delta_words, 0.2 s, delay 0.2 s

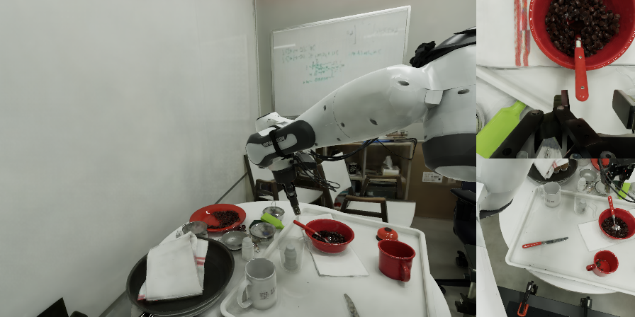R 177 383 737, 27 96 -1, -7 0 -100, 46. Camera 534, -2 25 97, 100 7 0

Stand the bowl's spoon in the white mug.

R right 7 down 38 away 2 cw 1 tipleft 1 open 1
